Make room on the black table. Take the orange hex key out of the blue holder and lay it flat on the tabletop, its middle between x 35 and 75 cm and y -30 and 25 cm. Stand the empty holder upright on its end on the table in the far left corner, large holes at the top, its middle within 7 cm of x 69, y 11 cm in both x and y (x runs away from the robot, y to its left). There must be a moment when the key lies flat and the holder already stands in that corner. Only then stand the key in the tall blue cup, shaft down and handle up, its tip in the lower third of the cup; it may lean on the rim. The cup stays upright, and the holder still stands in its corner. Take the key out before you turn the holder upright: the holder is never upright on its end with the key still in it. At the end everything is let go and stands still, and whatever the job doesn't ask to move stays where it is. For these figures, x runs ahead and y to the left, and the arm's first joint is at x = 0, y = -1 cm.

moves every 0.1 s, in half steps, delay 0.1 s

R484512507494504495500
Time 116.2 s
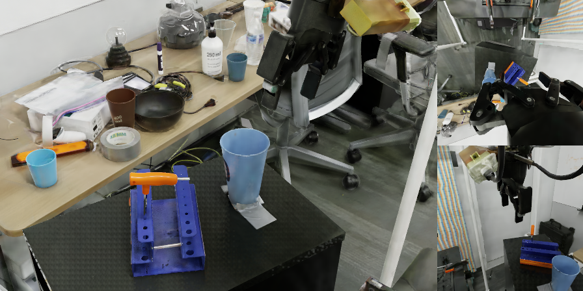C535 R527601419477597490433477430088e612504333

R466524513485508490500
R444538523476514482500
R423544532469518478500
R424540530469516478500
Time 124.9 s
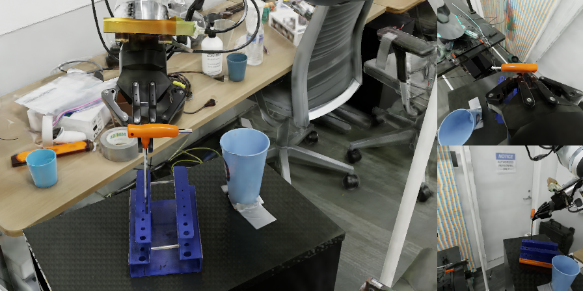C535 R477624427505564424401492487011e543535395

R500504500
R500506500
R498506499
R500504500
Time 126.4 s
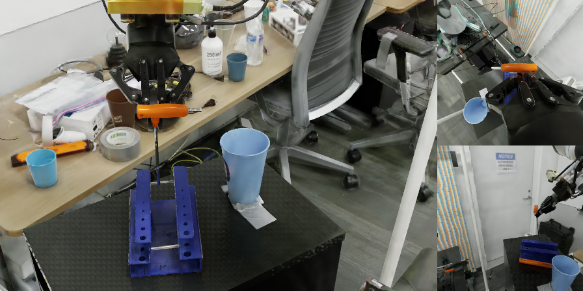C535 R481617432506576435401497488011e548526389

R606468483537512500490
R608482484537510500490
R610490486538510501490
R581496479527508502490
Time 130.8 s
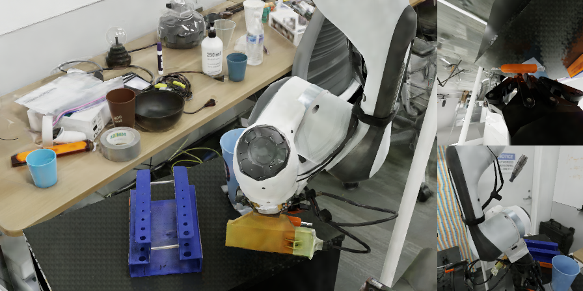C535 R530673449514580559402501522011e560517387

R509510471
R511508472
R511508472
R510504477
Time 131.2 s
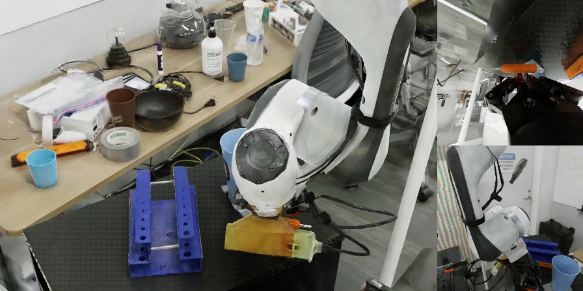C535 R530674448514580558402502521011e560517387

R506502484
R502498491
R501496496
R498494499
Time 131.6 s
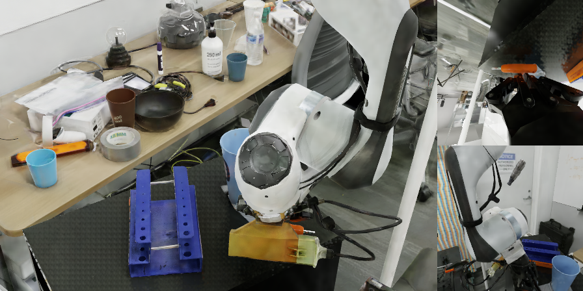C535 R531675446514581557402503521011e560517387

R498494499
R498494499
R500494500
R500496500
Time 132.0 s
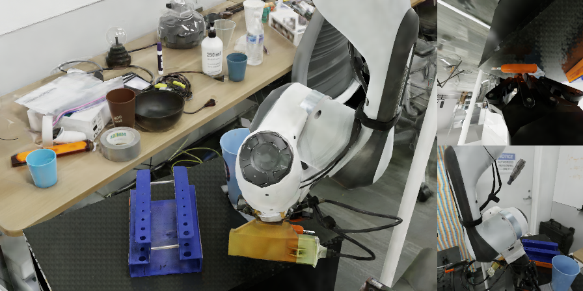C535 R531675445514581557402502521011e561517387

hold
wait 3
R502506501
R502512501
R502514501
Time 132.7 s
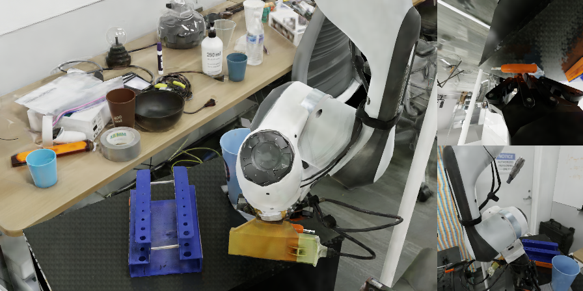C535 R531674445514581557402502520011e561516387

R500520500
R500526500
R500526500
R499528502
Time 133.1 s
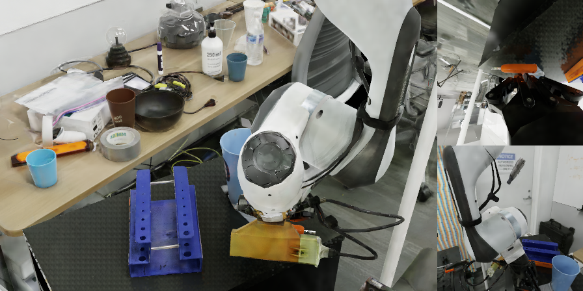C535 R531675445513581557402503519011e561517387

R499528504e497522531
R496530507e500524534
R497530510
R495530512504504498490
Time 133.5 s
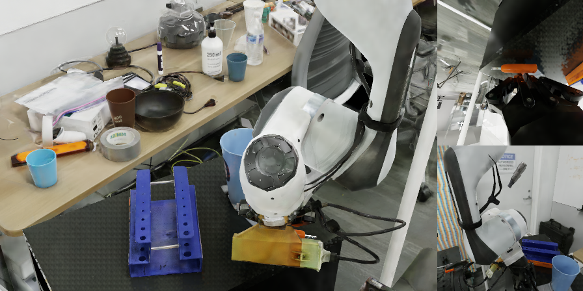C535 R532677444513582556402502519011e561518389

R492532512506504500490
R490532512506502500490
R491534511e494530537
R492536509e499532541
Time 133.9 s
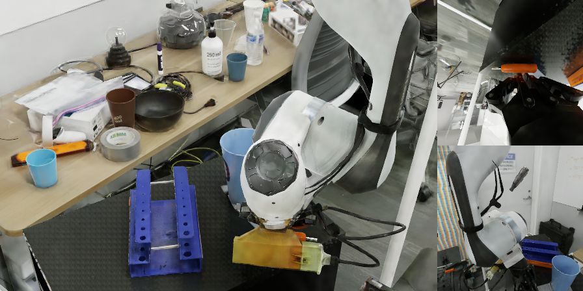C535 R532678444513582556402503519011e562519390

R492538509
R500500500500500500490
R500500500
hold
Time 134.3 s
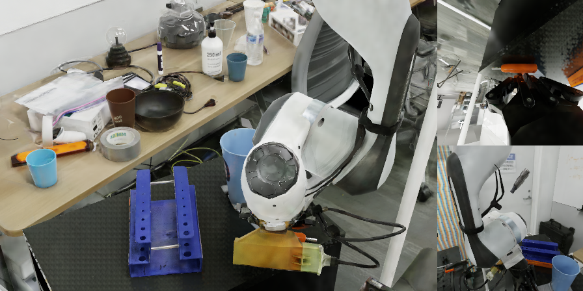C535 R532679445513581557402502519011e562519392

hold
R500500500500500500521
R500500500500500500521
R500500500500500500520
R500500500500500500511
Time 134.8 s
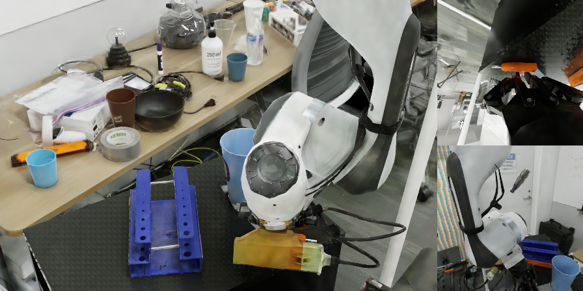C535 R532679445513581557402502519026e562519392

R498500499
hold
hold
hold
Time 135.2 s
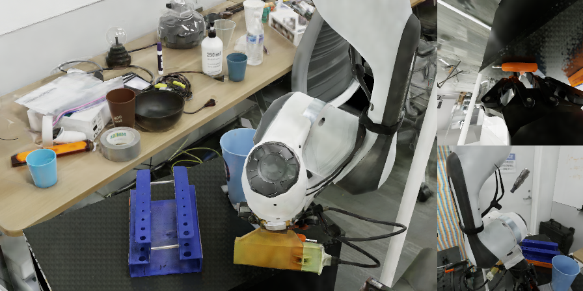C535 R533679445513581557402502519032e562519392

hold
hold
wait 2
R499476492
R496450483
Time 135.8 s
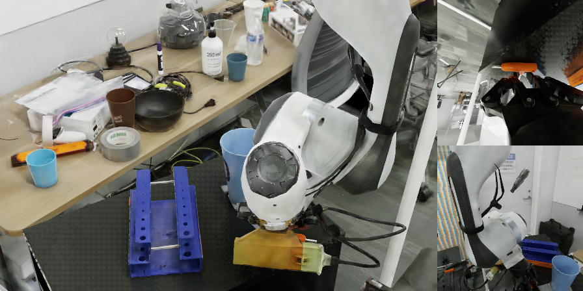C535 R532678445513581557402502519032e562518391

R480416475502492501500
R466390466503482500500
R443380462504478498509
R427380459505476497509
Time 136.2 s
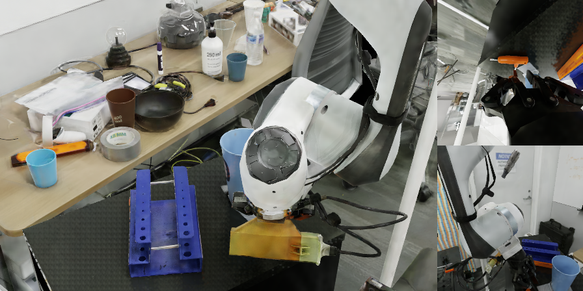C535 R528669442509581558401500514034e565513383

R419404460505478497514
R419428462505480497508
R428450467503482497506
R427468472501484496508
